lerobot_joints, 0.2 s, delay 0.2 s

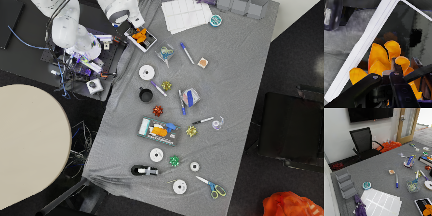R joints 14 3 25 -169 -10 172 41, 237 210 64, -1 0 -100, -10 100 0, 19. Camera 601 -371 1312, -4 12 -99, 96 30 0
{"j1.pos": 13.6, "j2.pos": 2.6, "j3.pos": 24.6, "j4.pos": -169.5, "j5.pos": -10.4, "j6.pos": 171.5, "j7.pos": 41.5, "grip.pos": 21}

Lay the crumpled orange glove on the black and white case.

{"j1.pos": 13.7, "j2.pos": 1.8, "j3.pos": 24.5, "j4.pos": -170.1, "j5.pos": -10.8, "j6.pos": 171.6, "j7.pos": 41.9, "grip.pos": 48}
